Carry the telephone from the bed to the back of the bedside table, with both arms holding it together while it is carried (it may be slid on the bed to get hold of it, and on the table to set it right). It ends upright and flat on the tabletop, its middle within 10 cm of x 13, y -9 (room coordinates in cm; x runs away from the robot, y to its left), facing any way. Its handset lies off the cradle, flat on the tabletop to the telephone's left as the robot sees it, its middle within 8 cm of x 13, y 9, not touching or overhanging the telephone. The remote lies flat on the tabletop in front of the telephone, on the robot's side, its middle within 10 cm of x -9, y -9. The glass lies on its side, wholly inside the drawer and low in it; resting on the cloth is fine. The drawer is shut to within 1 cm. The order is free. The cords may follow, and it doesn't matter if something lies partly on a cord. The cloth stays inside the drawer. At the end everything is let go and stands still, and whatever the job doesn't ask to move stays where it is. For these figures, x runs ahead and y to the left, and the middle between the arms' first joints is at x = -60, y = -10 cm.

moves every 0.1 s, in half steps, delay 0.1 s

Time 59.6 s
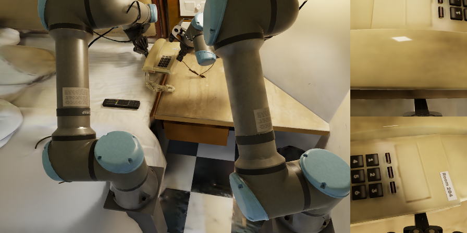C548 R489683517466581548548471583000 L449687528535593488470499405000

R518492493 L540492494500502497500
R527492493 L548492491
R524492493 L547492493
R524492493 L547492493
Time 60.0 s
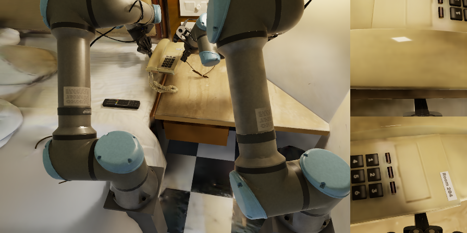C548 R494684516467581548548471583000 L454687527535593488470499405000

R523492492 L545492491
R517492494 L538492493
R517492494 L540492494
R518492493 L541492496
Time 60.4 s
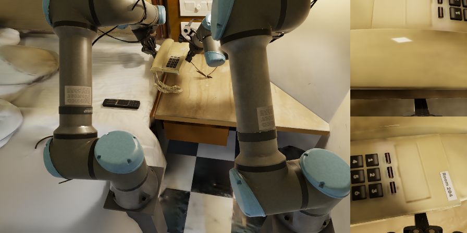C548 R500684515467581548548471583000 L459687526535593488470499405000

R525492492 L547494493500504497500
R524492493 L545492491
R524492493 L545492491
R524492493 L545492491
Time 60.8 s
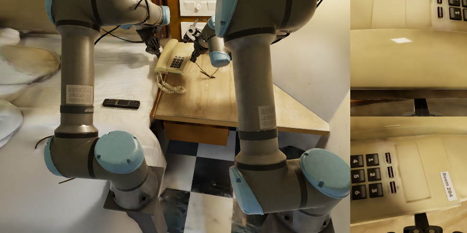C548 R505683513467581548548471583000 L465687525535593487468499405000

R518492493 L540494494
R517494494501500501500 L540494494
R518496493 L540494494
R524496493 L545496494
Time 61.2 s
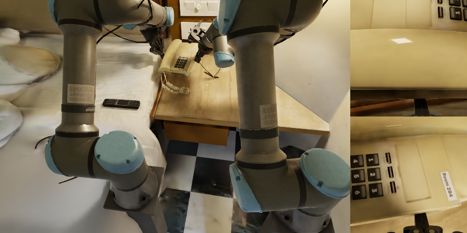C548 R510684512467581548549471582000 L470687524535593487468499405000

R524496493501500501500 L545496494501502499500
R525496494 L545496494
R520496494 L540496494
R520496494 L541496496500504497500
